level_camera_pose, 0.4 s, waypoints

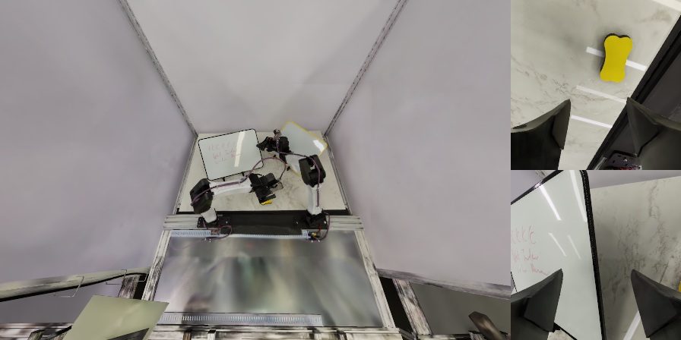R 29 820 687, -70 18 69, 63 61 48, 82. L 19 860 314, 27 95 16, 33 6 -94, 69. Camera 949, -2 86 50, 100 2 0
R507705422430518569563561548082 L505715329527595516533506406069

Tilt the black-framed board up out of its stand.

R507702425429511569560560552083 L506716323523597504521499402069
